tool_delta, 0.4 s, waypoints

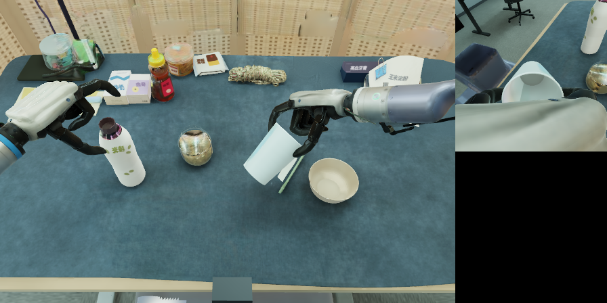R 108 513 380, -68 53 -51, -50 18 85, 71, tips -16 83 132, -24 142 143, -35 75 101, -46 77 80, -64 76 77. L -221 447 376, 79 60 11, 19 -42 89, 94, tips 5 69 143, 14 153 145, 28 73 100, 37 82 77, 52 86 66. Camera 715, -1 82 57, 100 1 0

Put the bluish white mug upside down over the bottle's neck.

R547536548501563526478i500500500 L467519523508490506496t500499500i500500500
